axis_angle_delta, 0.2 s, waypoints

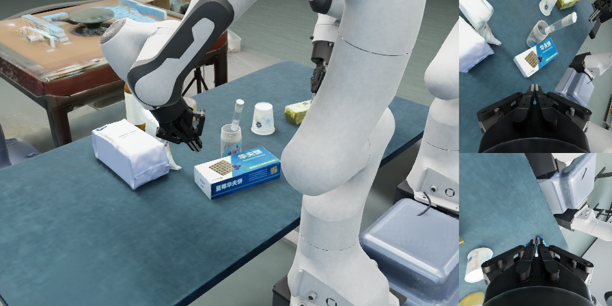R 338 -159 167, -24 53 -82, -68 51 53, 2. L 375 256 181, -16 -46 -88, -69 -58 43, 1. Camera -386 902 758, 61 -60 -52, -71 -71 0

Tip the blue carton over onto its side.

right position: 1.2 2.3 -3.6; rotation: 0.38 0.50 -0.78 13.5; gripper: 0.1
left position: 2.1 0.4 -3.4; rotation: -0.37 0.42 0.83 14.0; gripper: 0.1
